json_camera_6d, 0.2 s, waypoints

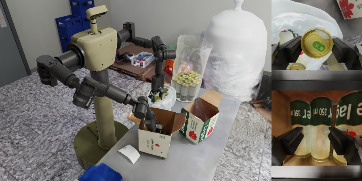R 133 287 1192, 29 69 67, -28 73 -63, 54. L 146 70 1320, 1 83 56, -80 34 -49, 54. Camera 982, 0 -83 -56
{"right": {"position": [0.133, 0.287, 1.192], "rotation": [0.915, 0.005, -0.402, -0.280, 0.725, -0.629], "gripper": 0.054}, "left": {"position": [0.146, 0.070, 1.320], "rotation": [0.595, 0.446, -0.668, -0.804, 0.337, -0.490], "gripper": 0.054}}

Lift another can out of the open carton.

{"right": {"position": [0.134, 0.291, 1.197], "rotation": [0.916, 0.001, -0.400, -0.274, 0.729, -0.627], "gripper": 0.056}, "left": {"position": [0.145, 0.078, 1.323], "rotation": [0.596, 0.452, -0.664, -0.803, 0.340, -0.490], "gripper": 0.041}}
